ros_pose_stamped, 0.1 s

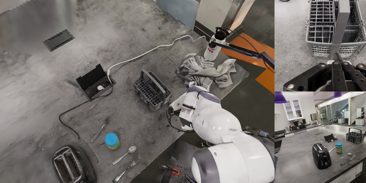R 309 -414 159, 67 -31 -68, -44 -90 -2, 0. Camera 274 85 1219, 20 -42 -89, -91 -42 -1
pose: {position: {x: 0.3091, y: -0.4139, z: 0.1589}, orientation: {x: 0.891, y: -0.213, z: 0.393, w: 0.081}}
gripper: {position: 0.0001}

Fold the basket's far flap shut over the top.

pose: {position: {x: 0.2944, y: -0.4302, z: 0.1456}, orientation: {x: 0.912, y: -0.110, z: 0.373, w: 0.132}}
gripper: {position: 0.0000}
